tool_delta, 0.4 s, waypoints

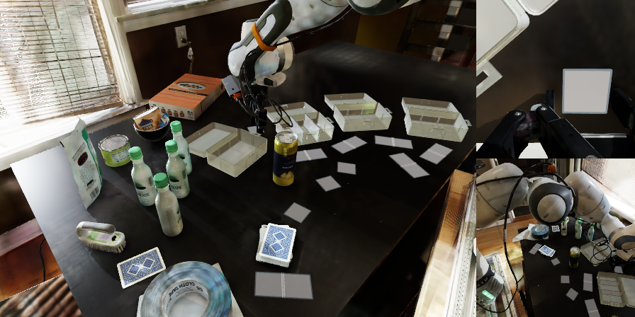R 48 534 886, 2 100 -2, -23 2 97, 62. Camera 546, -2 60 80, 100 3 0

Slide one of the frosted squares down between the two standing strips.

R504504503497501500501
